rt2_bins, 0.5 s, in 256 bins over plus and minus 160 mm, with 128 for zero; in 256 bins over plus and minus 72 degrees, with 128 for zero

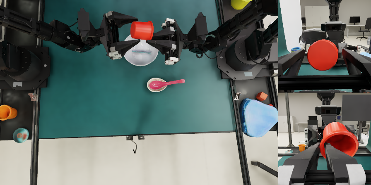R 2 -59 228, 1 94 33, 100 -1 0, 6. L 27 -14 245, 6 -96 27, -100 -6 0, 68. Camera -276 -12 764, 19 -1 -98, -5 -100 0

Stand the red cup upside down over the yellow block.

0 128 128 128 128 128 128 255 128 128 128 128 128 128 0
